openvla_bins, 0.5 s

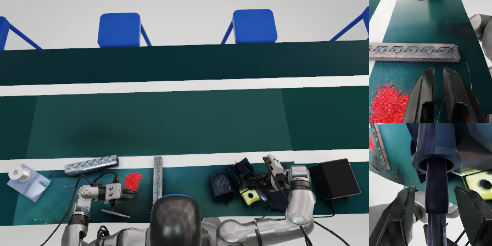R 243 216 943, -68 23 69, 73 33 60, 40. L -187 265 969, 89 15 43, 2 93 -37, 9. Camera 1075, -1 -36 -93

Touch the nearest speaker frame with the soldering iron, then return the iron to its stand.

148 119 102 138 138 112 126 128 128 128 128 128 128 25
